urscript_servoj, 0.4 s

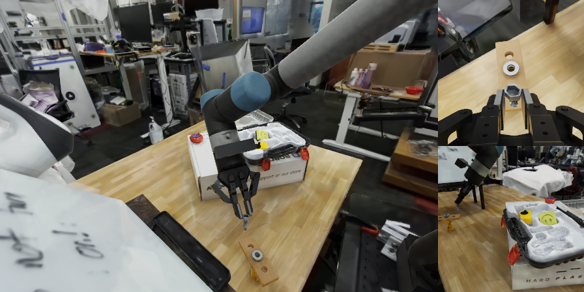R joints -192 -69 108 -92 -74 203, 425 113 162, -51 39 -77, 64 77 -3, 16. Camera 265 450 559, 48 -72 -50, -85 -53 -4
servoj([-3.3565, -1.2106, 1.8911, -1.6025, -1.2960, 3.5391])
rq_move(208)

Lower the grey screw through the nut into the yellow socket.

servoj([-3.3418, -1.2384, 1.9403, -1.6178, -1.2794, 3.5443])
rq_move(255)
